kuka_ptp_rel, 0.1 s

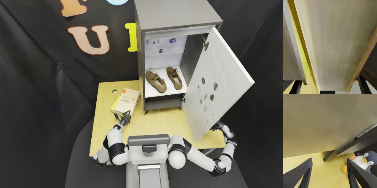R joints 48 67 45 -82 61 -64 -87, 272 -461 271, 61 75 -26, 69 -34 64, 53. L joints 16 35 -13 -91 101 22 -32, 450 134 96, 82 -57 0, 0 1 100, 78. Camera -195 23 1364, 56 0 -83, -4 -100 -3

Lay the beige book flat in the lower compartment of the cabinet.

R: GRIP(53.9)
L: PTP_REL {A1 0.03, A2 -0.01, A3 0.05, A4 -0.01, A5 -0.04, A6 0.00, A7 -0.07}
L: GRIP(76.3)
